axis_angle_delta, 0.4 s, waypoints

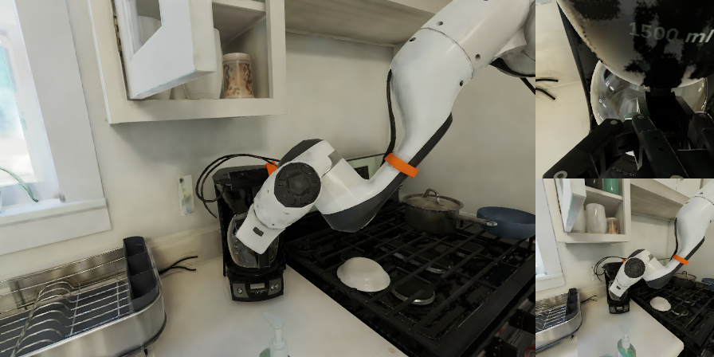R 638 382 189, 83 -22 -52, -25 -97 1, 29. Camera 60 682 465, 84 -49 -23, -51 -86 -4

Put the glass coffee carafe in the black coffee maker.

position: -0.1 0.3 -0.1; rotation: 0.85 0.46 0.25 0.4; gripper: 0.0
